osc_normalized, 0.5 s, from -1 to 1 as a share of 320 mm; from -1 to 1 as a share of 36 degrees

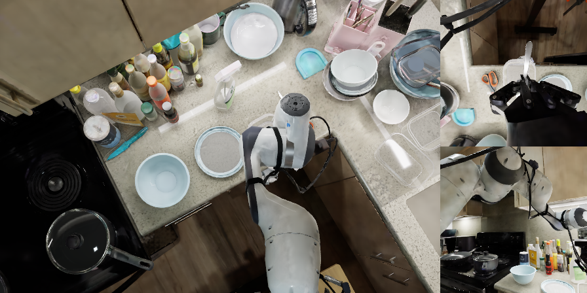R 573 -335 137, -17 0 -99, -3 100 0, 9. Camera 487 -62 1303, 16 -8 -98, -46 -89 0

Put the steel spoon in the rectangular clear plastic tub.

[0.001, -0.001, -0.002, 0.000, 0.000, 0.000, 1.00]
